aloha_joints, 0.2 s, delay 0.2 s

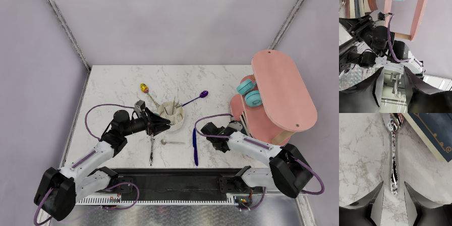R joints 39 75 36 -44 38 79, 201 -237 43, 46 -41 -79, -67 -75 0, 33. L joints -29 59 28 24 39 -93, 206 41 256, 37 -92 -11, 19 -4 98, 30. Camera -144 24 956, 50 1 -87, 0 -100 -1
[-0.502, 1.033, 0.483, 0.413, 0.679, -1.629, 0.34, 0.678, 1.309, 0.621, -0.777, 0.659, 1.385, 0.38]

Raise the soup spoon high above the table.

[-0.496, 1.030, 0.480, 0.430, 0.685, -1.628, 0.35, 0.678, 1.309, 0.621, -0.777, 0.659, 1.385, 0.38]
